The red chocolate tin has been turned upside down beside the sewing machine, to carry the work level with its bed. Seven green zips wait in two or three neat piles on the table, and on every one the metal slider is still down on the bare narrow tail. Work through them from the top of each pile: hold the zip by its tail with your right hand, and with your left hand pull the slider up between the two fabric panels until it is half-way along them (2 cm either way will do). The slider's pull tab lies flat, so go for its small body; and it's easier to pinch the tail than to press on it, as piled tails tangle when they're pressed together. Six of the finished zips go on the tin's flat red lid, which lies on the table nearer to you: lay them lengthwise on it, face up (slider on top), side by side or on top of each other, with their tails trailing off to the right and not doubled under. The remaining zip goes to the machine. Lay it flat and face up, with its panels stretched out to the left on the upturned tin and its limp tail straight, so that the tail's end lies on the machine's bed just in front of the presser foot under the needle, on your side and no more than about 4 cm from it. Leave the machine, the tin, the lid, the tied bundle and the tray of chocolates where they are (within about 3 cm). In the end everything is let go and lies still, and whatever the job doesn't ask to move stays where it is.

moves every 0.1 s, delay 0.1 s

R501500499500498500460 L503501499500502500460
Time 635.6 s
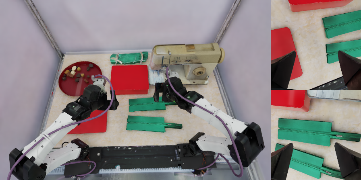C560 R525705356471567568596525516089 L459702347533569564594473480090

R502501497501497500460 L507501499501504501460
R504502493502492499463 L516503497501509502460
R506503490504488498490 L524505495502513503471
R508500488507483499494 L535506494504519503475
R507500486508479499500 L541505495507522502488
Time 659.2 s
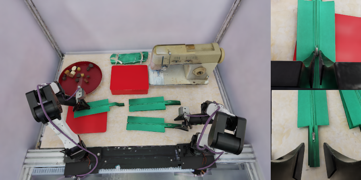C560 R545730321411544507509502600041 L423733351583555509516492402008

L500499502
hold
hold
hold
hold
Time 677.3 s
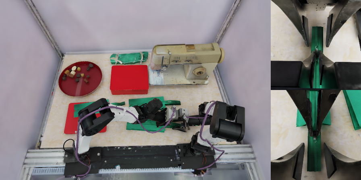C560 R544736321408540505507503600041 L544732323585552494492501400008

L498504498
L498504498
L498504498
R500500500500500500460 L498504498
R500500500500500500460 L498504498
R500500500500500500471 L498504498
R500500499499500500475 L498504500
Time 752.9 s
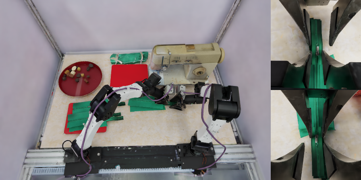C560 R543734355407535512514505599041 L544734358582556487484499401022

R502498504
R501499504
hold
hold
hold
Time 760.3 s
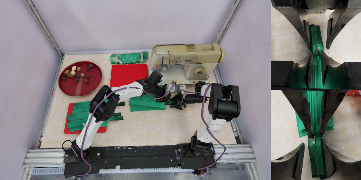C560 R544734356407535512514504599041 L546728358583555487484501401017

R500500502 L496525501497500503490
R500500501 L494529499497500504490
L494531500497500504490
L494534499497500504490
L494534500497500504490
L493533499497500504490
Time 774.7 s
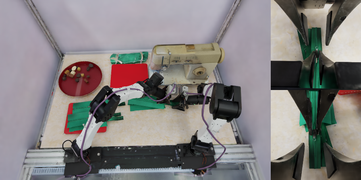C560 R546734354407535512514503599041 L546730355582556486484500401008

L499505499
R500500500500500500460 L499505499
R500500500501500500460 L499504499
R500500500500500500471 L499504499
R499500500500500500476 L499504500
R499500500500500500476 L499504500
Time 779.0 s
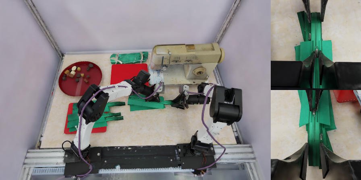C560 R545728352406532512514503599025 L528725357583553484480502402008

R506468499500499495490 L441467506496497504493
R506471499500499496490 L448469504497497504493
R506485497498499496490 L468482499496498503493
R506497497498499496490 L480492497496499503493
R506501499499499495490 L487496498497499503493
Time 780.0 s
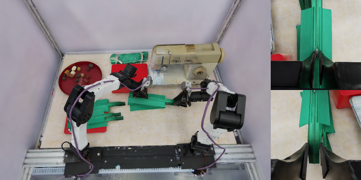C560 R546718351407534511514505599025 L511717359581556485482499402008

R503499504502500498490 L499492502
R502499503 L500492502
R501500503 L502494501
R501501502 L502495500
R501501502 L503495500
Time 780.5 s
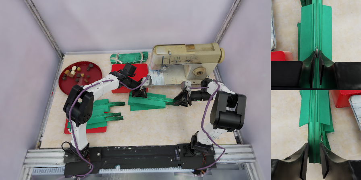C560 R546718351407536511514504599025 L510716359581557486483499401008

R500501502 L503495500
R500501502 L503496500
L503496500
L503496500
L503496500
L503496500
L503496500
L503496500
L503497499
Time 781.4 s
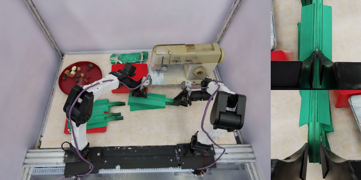C560 R546718352407536512514504599025 L510716359581557486484499401008

L503497499
L502497499
L502497499
L502498498
L502498498
R500501499499500500518 L502498498
R500501498499500500518 L502498498
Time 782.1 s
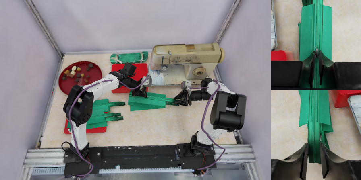C560 R546718352407536512514503599025 L510716360581557486484499401008

R500501498499500500517 L502498498
R499500496
R499500495 L500504501
R499500495 L500506501
R499500495 L500506501
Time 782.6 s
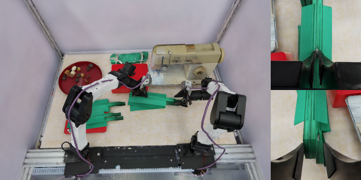C560 R547718353408536513514500599041 L511714359582555486484498401008

R499500495 L495506500
R499500496 L490506500500499501493
R499500497 L477505498500497501493
R499501499 L464505495500496501493
R500501499 L452503493500495501493
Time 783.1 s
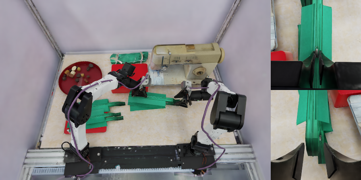C560 R546718352407536512514503599041 L509715359582556486485498401008

L450500494501495500493
L451501491500496500493
R500502501 L452505488498497501493
R500504501 L451508485497497502493
R500505502 L450510483496497502493
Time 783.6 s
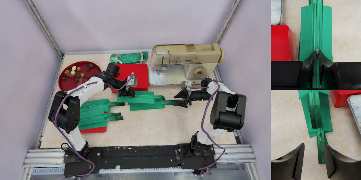C560 R546718352407536512514503599041 L489712360584555497494503400008

R500505502 L462511482495498502493
R500510505500499499500 L463509482495499501493
R500514508 L462509481494499501493
R501518510500499498500 L454510479494498501493
R501515509 L463510480494498501493
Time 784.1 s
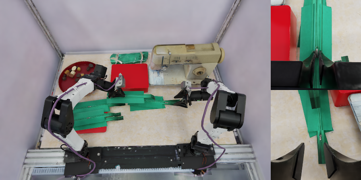C560 R547720353407536512514504599041 L474712360583555502500505400008

R500516511502499497500 L465509478494499501493
R499518512502499497500 L464509477493499500493
R499522513501499496500 L456509477493498500493
R499519511501499497500 L465510478492498500493
R500516509501499497500 L468509475492499500493
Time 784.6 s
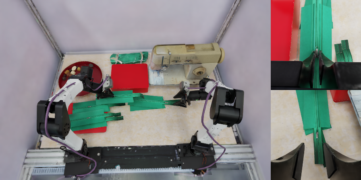C560 R547726356408538511514504599041 L458712360582556509507506400008

R500514509 L468509473492500499493
R499515508 L460508473492499498493
R499513507 L468507476492498498493
R499510506 L471511476492499498493
R499507505 L473515478493500497493
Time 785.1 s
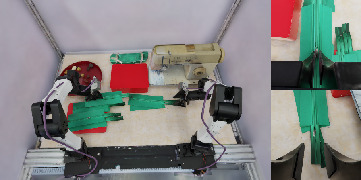C560 R547729357409539511514504599041 L445713358581557513511507401008

R498506505 L467519478492499497493
R498506504 L463527479491498497493
R498506503 L467532478491499496493
R499505503 L476529478491500497493
R499505503 L479529478491500497493
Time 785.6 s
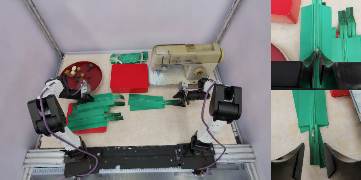C560 R547729358409540512514503599041 L431718357581556518516508402008

R499505502 L482529476491501497493
R499503502 L486528475489501497493
R500500502 L490526475488501497493
L498521475488502497493
L503518476488502497493
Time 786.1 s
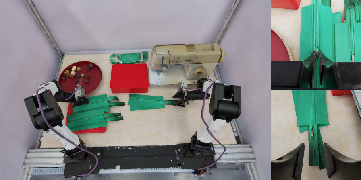C560 R547731358409540511513503599041 L422725357580555521518511402008

L505516476488502497493
L505515478488502497493
L504514479488501497515
L504513479488501497515
L504513479488501497513
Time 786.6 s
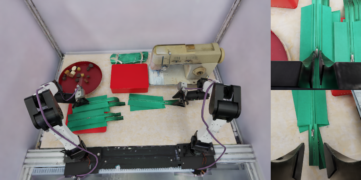C560 R547731358409540511513503599041 L422725357581555520517511402014

L504513479488501497500
L504511481489501497500
L503506485492501498500
L502501491495501499500
L501490495
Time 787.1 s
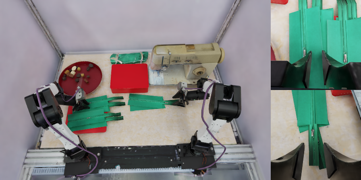C560 R547731358409540511513503599041 L423729352582556515517502401022

L501481498
L501475501
L501471506503500500500
L512476509505501501500
L523482510506502502500
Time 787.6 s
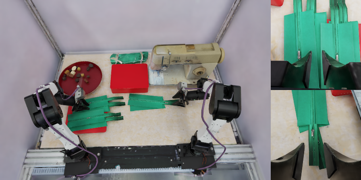C560 R547731358409540511513503599041 L424725349583555511516495401022

L536487512505502501500
L546492514505502500500
L548494517505501499500
L548494521506499498500
L549493524507499498500
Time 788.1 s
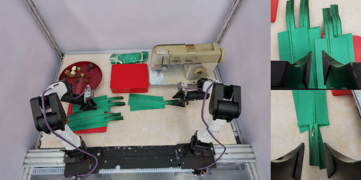C560 R547731358409540511513503599041 L439725348581558503508494401022

L550492525507498497500
L539490524508498496500
L539489524508498495500
L542488524508498495500
L550488523507500495500
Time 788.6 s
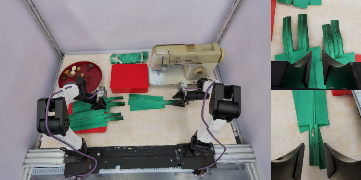C560 R547731358409540511513503599041 L453727349580560501507493400022

L544486521508500495500
L542486522508500495500
L543488523508499495500
L550489522508501496500
L543490519507501496500
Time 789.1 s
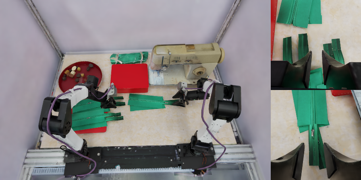C560 R547731358409540511513503599041 L468726351581558499503494400022

L542492521507500497500
L543492524507499497500
L551491525508500497500
L546488525508501496500
L547484528509500495500
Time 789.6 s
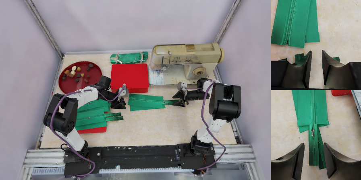C560 R547731358409540511513503599041 L480729350580560494499491400022

L549483530510500494500
L557483528510501494500
L550483524510502494500
L550483524509501494500
L551482526509501493500
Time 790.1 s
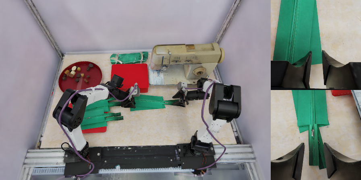C560 R547731358409540511513503599041 L495731352579560492496491400022

L559482527509501493500
L552482522509502493500
L552482520509501493500
L553481521509501493500
L561481523509502492500
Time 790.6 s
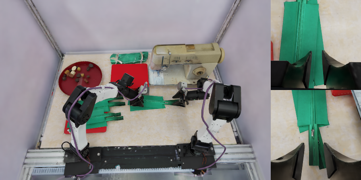C560 R547731358409540511513503599041 L507732355579561490494492401022

L554481520508502492500
L550484518508501492500
L545485517507500493500
L547485518508501492500
L546484515508501492500
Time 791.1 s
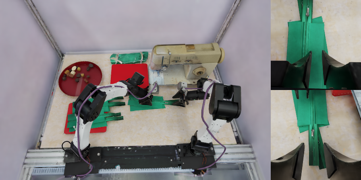C560 R547731358409540511513503599041 L521734357578561488491492401022

L541483513507501492500
L535481513507501492500
L533480514507501491500
L530482512507501492500
L530483510507501492500
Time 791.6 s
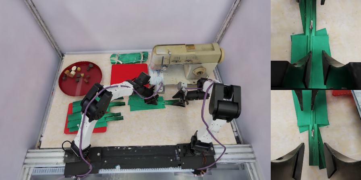C560 R547731358409540511513503599041 L527735359578561487489493401022

L530484509506501493500
L530483509506501492500
L528483509506500493500
L524484508506500493500
L522483507506500493500
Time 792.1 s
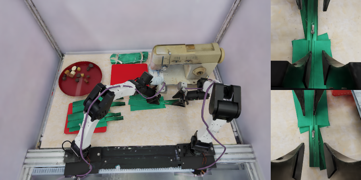C560 R547731358409540511513503599041 L531736359579561487488494401022

L521483507506500493500
L520483508506500493500
L520483508506500493500
L520483507506500493500
L519483507506500493500
L516484508506500493500
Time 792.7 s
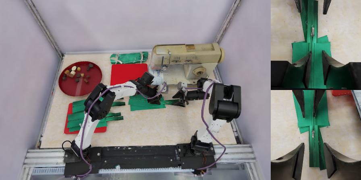C560 R547730358409540511513503599041 L534735359579560487488494401022

L511487508505500495500
L505492507504500496500
L502496504
hold
L498501500
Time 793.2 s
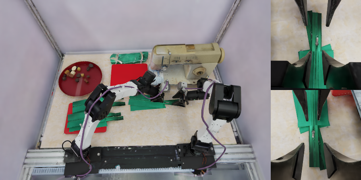C560 R547730358409540511513503599041 L537731361583556490488500401022

L497502499
L497502499
L497502499
L497502499
L498502498
L498502498
L498502497
L498502498
L498502497
L498502497
L499502497
L499501498
hold
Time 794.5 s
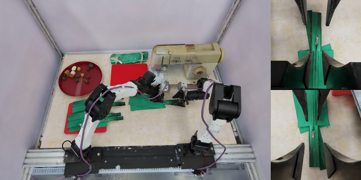C560 R547730358409540511513503599041 L537732361582556490488500401022

hold
R497502499500499501500 L507500498504501500500
R494503499500499502500 L512501498509501499500
R493503499 L512501499509500499500
R492506498500498503500 L515502499511500498500
R490508496499498504500 L517499503512500497500
R490510495499498505500 L517498507513499496500
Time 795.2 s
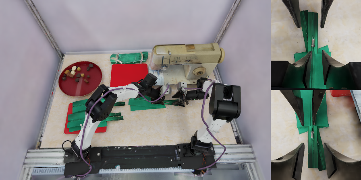C560 R546731359409540511512501599041 L539734358582557491486504401022

R490512494498499505500 L516498508513499496500
R490511493497499505500 L513499507511499497500
R491512492497499505500 L510501507509498497500
R492514492496499505500 L508503507507498498500
R493513491496500505500 L506503506505498498500
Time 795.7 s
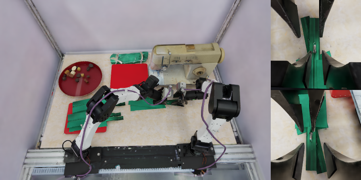C560 R546732360409539511511499599041 L542734359583555495486512402022

R493513490496500504500 L506502506504499499500
R493510490497500504500 L506503505504499499500
R493508492496499504500 L506503504504499499500
R493507492496499504500 L506503504503499499500
R493506492496499504500 L505503504503499499500
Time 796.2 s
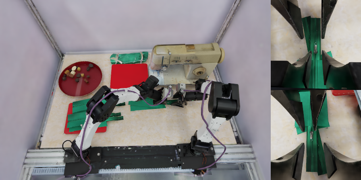C560 R545734359409539511511500599041 L542734359584555496486514402022

R494505493497499504500 L505504504503499499500
R494505493497500504500 L505503504503499499500
R494505493497500504500 L504502503
R496504494498500503500 L502500501
R497502497 L501498501
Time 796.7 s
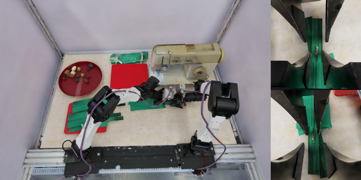C560 R544735358408537510511502599041 L543736360584554498487516402022

hold
hold
hold
hold
L499500498499500501494
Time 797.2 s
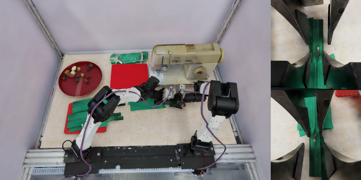C560 R544736358407535510511502599041 L543736360584554498487517402022

L499500497499500501494
L499503498
L499505498
L500507498
L500508499
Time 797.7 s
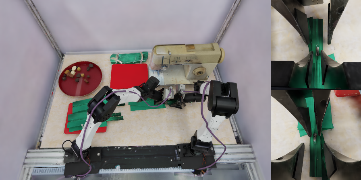C560 R544736358407535510511503599041 L543736360584554498487517402016

L500508499
L500507499
L500507499
L500507499
L500507499
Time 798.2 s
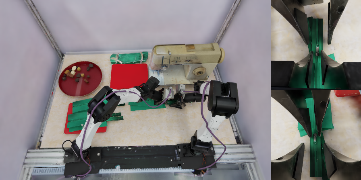C560 R543736358407535510511503599041 L543736360584554498487517402016

L499507498
L499506498
L499506498
L498506498
L498506498
